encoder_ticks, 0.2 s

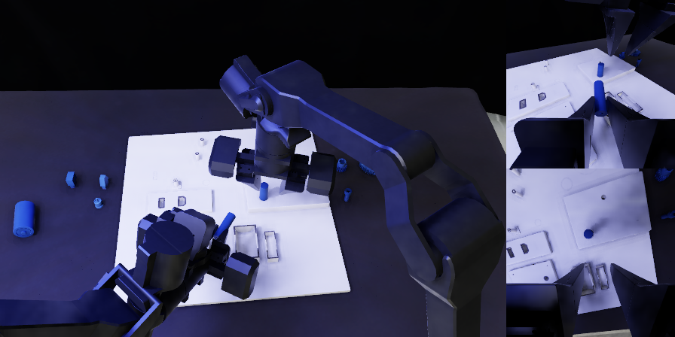R joints 33 113 98 -65 4 44, 354 -36 108, 18 3 -98, -19 -98 -6, 32. L joints -43 76 17 34 -15 -6, 284 47 84, 82 -41 -40, -45 -89 0, 12. Camera -120 -2 713, 65 -1 -76, -1 -100 0
2424,3331,3161,1304,2096,2546,32,1562,2911,2238,2440,1883,1975,12

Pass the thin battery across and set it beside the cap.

2416,3285,3035,1495,2107,2320,31,1721,2848,2190,2431,1957,2010,5
